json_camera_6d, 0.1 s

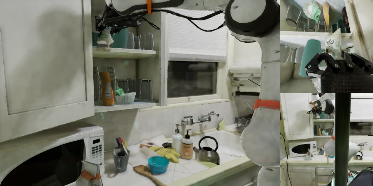R -174 -284 883, -41 53 74, -86 6 -51, 52. Camera 523, -1 -100 -10
{"arm": {"position": [-0.174, -0.284, 0.883], "rotation": [0.315, 0.847, -0.428, -0.856, 0.058, -0.514], "gripper": 0.052}}

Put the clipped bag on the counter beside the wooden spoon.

{"arm": {"position": [-0.180, -0.317, 0.883], "rotation": [0.317, 0.851, -0.419, -0.849, 0.058, -0.525], "gripper": 0.012}}
